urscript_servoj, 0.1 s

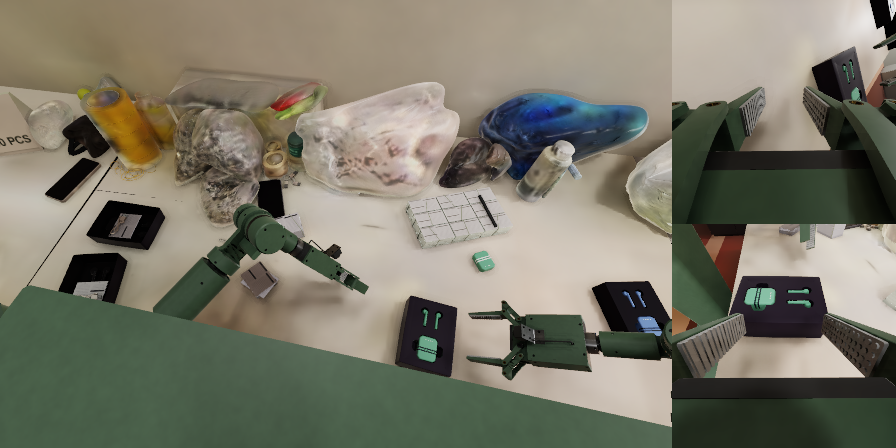R joints 97 -86 91 92 54 -95 99, 340 -247 77, 4 77 -64, 100 -5 0, 85. L joints -88 -106 124 -97 -16 80 -4, 419 25 59, 6 -62 -78, -49 -70 52, 48. Torso joints 270. Base. Head 12 58. Camera 116 12 828, 52 11 -85, 20 -98 0
servoj([1.7004, -1.5039, 1.5946, 1.6128, 0.9457, -1.6585, 1.7219]) # right
rq_move(0) # right
servoj([-1.5428, -1.8537, 2.1667, -1.6895, -0.2734, 1.4046, -0.0743]) # left
rq_move(111) # left
set_torso([0.270])
set_base([0.000, 0.000, 0.0000])
set_head([0.2103, 1.0130])

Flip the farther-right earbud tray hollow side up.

servoj([-1.5113, -1.8623, 2.2705, -1.6372, -0.3565, 1.2887, 0.0770]) # left
rq_move(109) # left
set_base([0.000, 0.000, 0.0004])
